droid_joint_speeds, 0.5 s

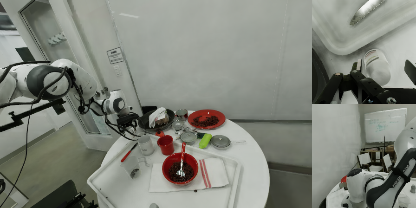R joints 15 52 15 -90 -15 137 -31, 599 320 48, -3 0 -100, -93 37 3, 68. Camera 290 -461 566, 57 72 -39, 70 -68 -24

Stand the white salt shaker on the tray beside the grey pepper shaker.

[0.00, 0.00, -0.01, 0.01, 0.02, -0.01, -0.02, 0.18]
